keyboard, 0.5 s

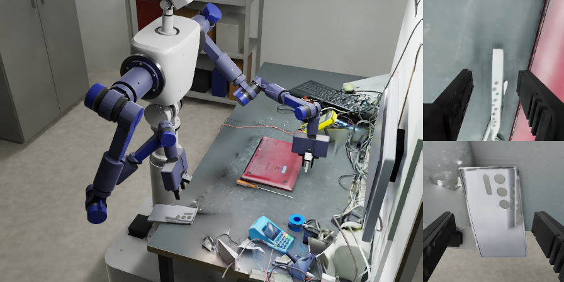R -119 1144 1332, 14 99 -4, -26 0 -96, 55. L 424 1233 1619, 0 100 -1, -96 0 27, 30. Base. Head 0 58. Camera 1272, 0 56 83, 100 0 0

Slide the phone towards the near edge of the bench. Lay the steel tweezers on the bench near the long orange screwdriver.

L> f27 s1 x1
